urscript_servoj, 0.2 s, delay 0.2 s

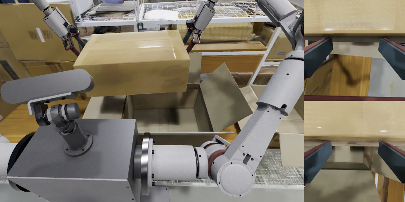R joints 46 60 -28 -54 142 98 -70, 571 -324 636, 8 37 -93, 99 7 11, 74. L joints -52 67 11 -76 -140 90 29, 539 161 635, 12 -34 -93, -99 -7 -10, 73. Torso joints 631. Base. Head 18 45. Camera -143 -200 981, 71 5 -70, 3 -100 -3
servoj([0.8050, 1.0486, -0.4849, -0.9445, 2.4742, 1.7181, -1.2139]) # right
rq_move(12) # right
servoj([-0.9070, 1.1611, 0.1944, -1.3338, -2.4403, 1.5705, 0.5126]) # left
rq_move(15) # left
set_torso([0.631])
set_base([0.000, 0.000, 0.0000])
set_head([0.3211, 0.7934])

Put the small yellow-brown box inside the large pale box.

servoj([0.8050, 1.0489, -0.4849, -0.9436, 2.4742, 1.7182, -1.2140]) # right
rq_move(17) # right
rq_move(17) # left
set_base([-0.003, -0.021, -0.0073])
